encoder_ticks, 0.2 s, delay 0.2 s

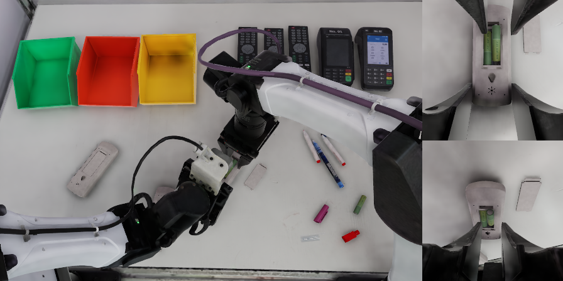R joints 43 117 91 -62 0 77, 261 -19 54, 2 1 -100, -57 -82 -2, 25. L joints -63 89 24 27 -23 -16, 203 32 21, 68 -47 -56, -57 -82 -1, 49. Camera 1 3 703, 42 4 -91, 2 -100 -4
2533,3383,3079,1340,2046,2928,25,1332,3056,2316,2352,1784,1865,49

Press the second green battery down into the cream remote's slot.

2446,3449,3155,1273,1874,2832,19,1332,3056,2316,2352,1784,1865,30
